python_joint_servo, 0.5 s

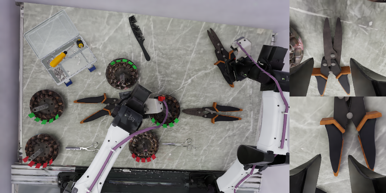R joints -5 147 139 -67 -12 -36, 530 -334 63, 29 19 -94, 54 -84 0, 46. L joints -30 124 101 -62 7 47, 366 101 67, 3 -16 -99, -97 -23 0, 63. Camera 477 96 804, -10 -8 -99, 5 -100 8
right.servo_j([-0.084, 2.559, 2.434, -1.171, -0.211, -0.628])
right.gripper.move(0.046)
left.servo_j([-0.521, 2.158, 1.768, -1.078, 0.119, 0.818])
left.gripper.move(0.063)

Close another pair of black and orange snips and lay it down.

left.servo_j([-0.526, 2.182, 1.721, -1.003, 0.116, 0.816])
left.gripper.move(0.064)
